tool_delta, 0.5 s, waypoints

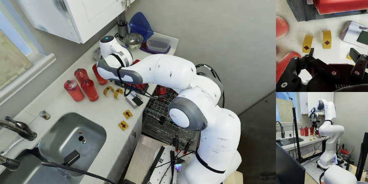R -141 729 564, 1 100 0, 86 -1 -51, 88. Camera 878, 0 83 56, 100 0 0

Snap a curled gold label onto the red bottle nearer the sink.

R496496576501500499468
